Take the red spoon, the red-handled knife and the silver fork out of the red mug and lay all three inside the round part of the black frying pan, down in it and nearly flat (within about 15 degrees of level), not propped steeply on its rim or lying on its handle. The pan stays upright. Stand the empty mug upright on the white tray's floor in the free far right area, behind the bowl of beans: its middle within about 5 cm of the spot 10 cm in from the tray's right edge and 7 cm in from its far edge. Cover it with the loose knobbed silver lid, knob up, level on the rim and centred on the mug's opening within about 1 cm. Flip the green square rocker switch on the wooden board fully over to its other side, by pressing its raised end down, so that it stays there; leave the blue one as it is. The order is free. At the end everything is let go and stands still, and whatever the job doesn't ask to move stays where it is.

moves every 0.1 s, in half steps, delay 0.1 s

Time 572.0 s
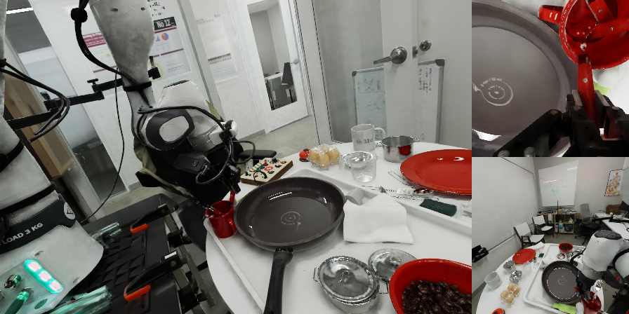C519 R472586407514598513432500574017e435425371

R500478503
R506458505
R515432513
R521412519
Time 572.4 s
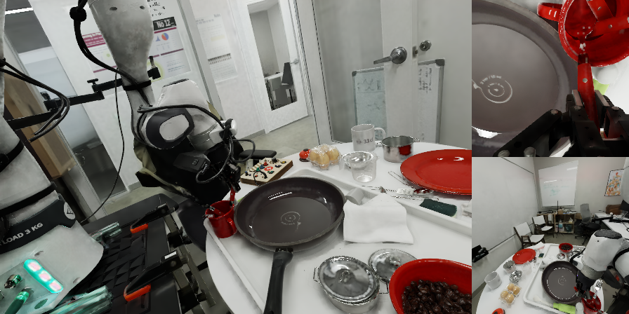C519 R473583408514598514432499574017e433423370

R520406526492500506490
R518408530485500513490
R517418537477500522490
R518430543472500531490
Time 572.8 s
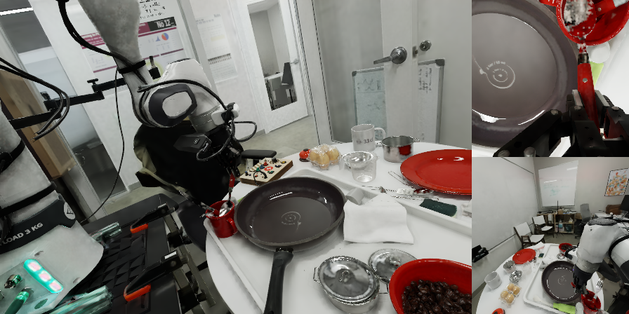C519 R476574411510599509432500574017e427417366

R536454522469502534490
R561476501470504533490
R580504481474506528490
R589530470477508525490
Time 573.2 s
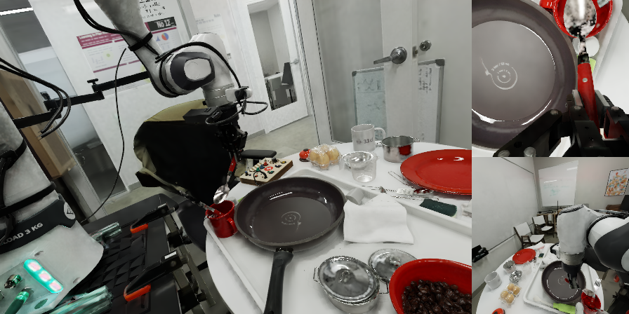C519 R482564413492600495435499576017e425416366

R579544472480504522490
R574560475481502524490
R571568481481500524490
R571574484483502525490
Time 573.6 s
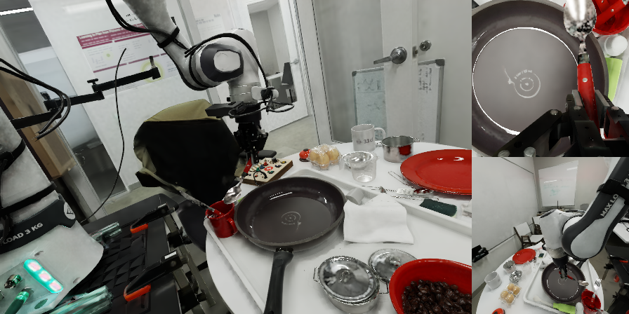C519 R492570406481597486439500579017e433423369

R558560493488500519490
R558564493488500519490
R558566493487500520490
R562568491484500523490
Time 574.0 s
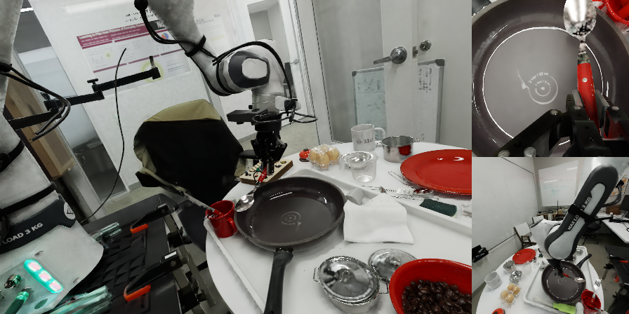C519 R500578402473594480441500581017e443434373

R566578490486502525490
R569584490486502525490
R569590490486502525490
R554574497490500520490
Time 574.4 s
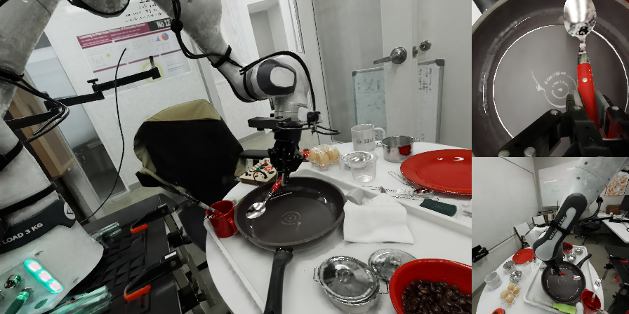C519 R509588398462589474445500583017e452448376

R540574507489498517490
R526570513491498516490
R518566519492498515490
R515558519494498513490
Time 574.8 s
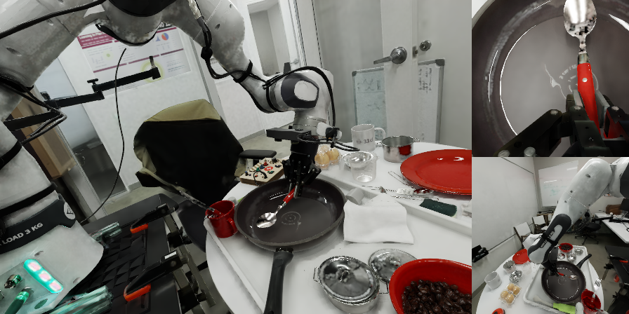C519 R513598396455584470446501584017e459463377

R509550519496498510490
R507542520496498507490
R504534520
R502528521
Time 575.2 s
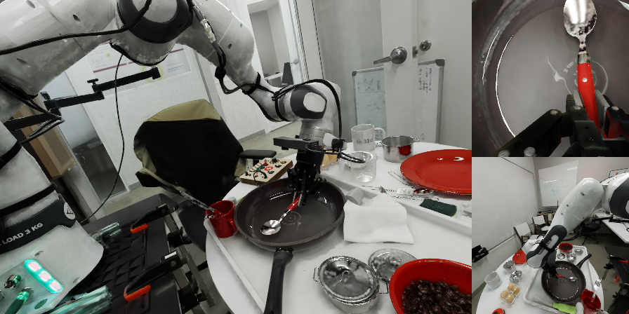C519 R514604396453582469446501584017e461472377

R500524521
R498522520
R497522519
R497520519
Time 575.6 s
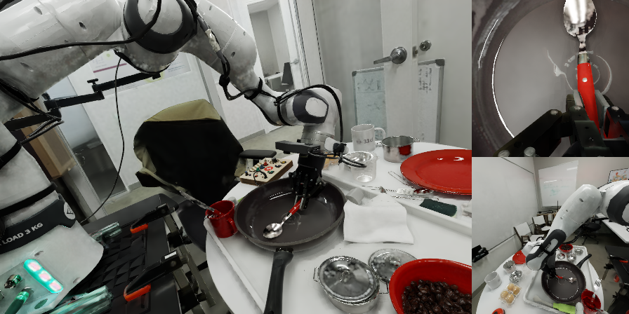C519 R515607396453582468445501584017e461476377

R497518519
R495516517
R495514517
R495512517
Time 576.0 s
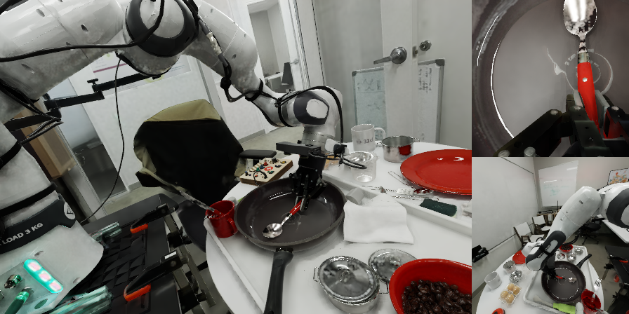C519 R515608396452582468445501584017e461478377

R495512517
R495508514
R498506511
R498502509
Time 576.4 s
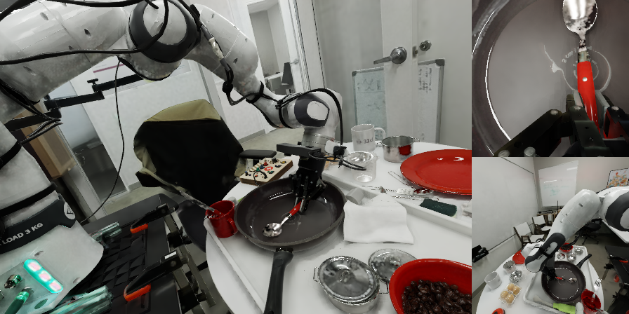C519 R515609397452581467445501583017e461480378

R497498506
R497496503
R500496500
R500496497
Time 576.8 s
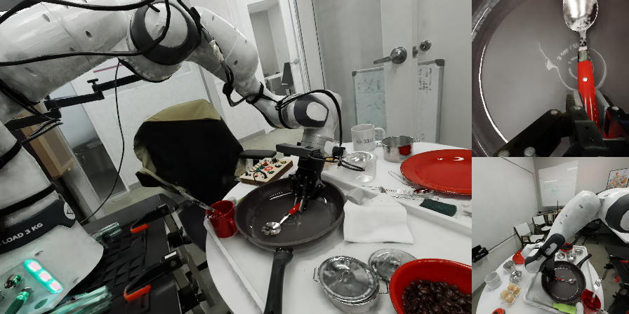C519 R514610399452581468445500584017e461481378

R501496496
R501496496
R501496496
R501496496
R500496497
